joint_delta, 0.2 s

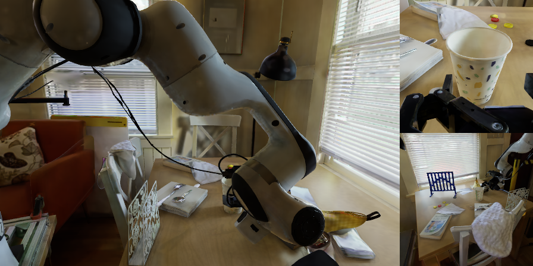R joints -22 49 5 -97 72 107 37, 654 32 84, 23 91 -34, 97 -24 0, 88. Camera 266 -515 440, 39 89 -23, 92 -40 2

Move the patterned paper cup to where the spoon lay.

R480464484495463451517500
